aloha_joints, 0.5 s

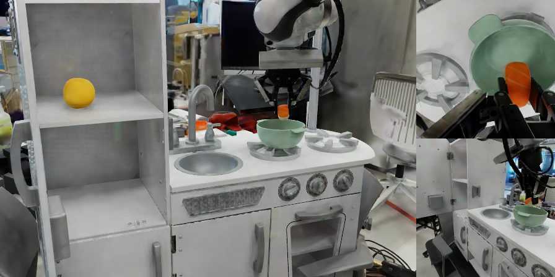R joints -8 34 -5 -85 -9 127 35, 726 -189 118, 14 -20 -97, 68 74 -6, 28. Camera -6 618 376, 75 -59 -30, -62 -79 0
[-0.140, 0.591, -0.090, -1.484, -0.152, 2.213, 0.605, 0.32]

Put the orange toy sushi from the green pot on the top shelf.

[-0.065, 0.382, -0.063, -1.728, -0.242, 2.326, 0.700, 0.00]
